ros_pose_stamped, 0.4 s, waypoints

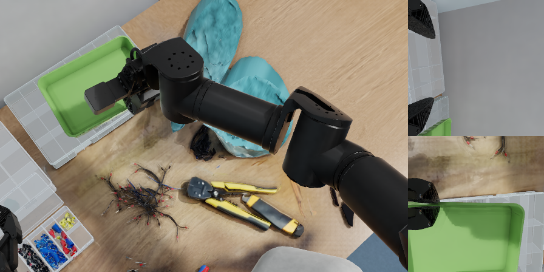R 652 -159 69, 29 15 -95, 95 -13 27, 2. L 595 228 231, 96 -14 -26, -14 -99 0, 92. Camera 153 45 1126, 29 -25 -92, -65 -76 0
right_pose: {position: {x: 0.6523, y: -0.1586, z: 0.0688}, orientation: {x: 0.734, y: 0.658, z: 0.159, w: 0.040}}
right_gripper: {position: 0.0019}
left_pose: {position: {x: 0.5950, y: 0.2282, z: 0.2306}, orientation: {x: 0.791, y: -0.058, z: 0.607, w: 0.044}}
left_gripper: {position: 0.0924}

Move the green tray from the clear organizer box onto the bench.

right_pose: {position: {x: 0.6496, y: -0.1616, z: 0.1269}, orientation: {x: 0.736, y: 0.657, z: 0.158, w: 0.040}}
right_gripper: {position: 0.0000}
